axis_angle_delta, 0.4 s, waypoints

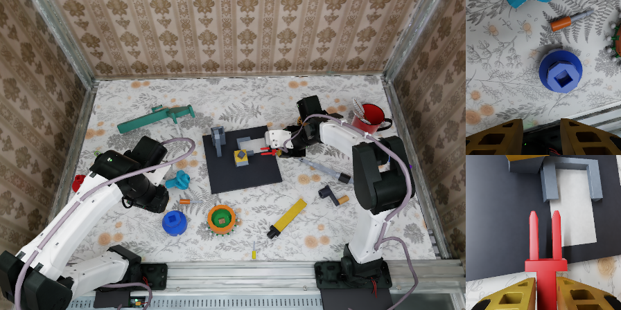R 379 -130 61, 19 51 -84, 96 8 27, 13. L 160 224 163, 11 -4 -99, -32 -95 0, 25. Camera -161 0 965, 50 2 -87, 0 -100 -2

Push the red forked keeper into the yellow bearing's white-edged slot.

right position: -1.4 2.5 1.3; rotation: 0.06 -0.76 0.64 6.6; gripper: 0.0
left position: 0.0 0.0 0.0; rotation: -0.52 -0.85 0.00 0.1; gripper: 2.5
